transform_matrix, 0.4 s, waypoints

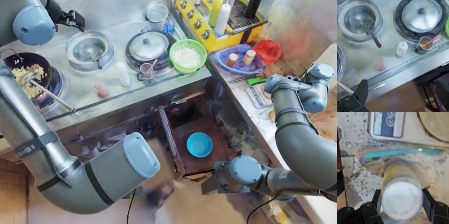R 310 -599 100, -1 1 -100, 34 -94 -1, 56. L 439 341 546, 46 -5 -89, -9 -100 1, 88. Camera -134 25 999, 46 -2 -89, -5 -100 -1
right matrix: 0.939 0.343 -0.006 0.310 0.343 -0.939 0.006 -0.599 -0.003 -0.007 -1.000 0.100; gripper: 0.056
left matrix: 0.884 -0.093 0.459 0.439 -0.080 -0.996 -0.048 0.341 0.461 0.005 -0.887 0.546; gripper: 0.088

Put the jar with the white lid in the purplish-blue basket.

right matrix: 0.959 0.284 -0.001 0.333 0.284 -0.959 -0.003 -0.596 -0.002 0.002 -1.000 0.199; gripper: 0.016
left matrix: 0.883 -0.093 0.459 0.439 -0.080 -0.996 -0.048 0.341 0.462 0.005 -0.887 0.546
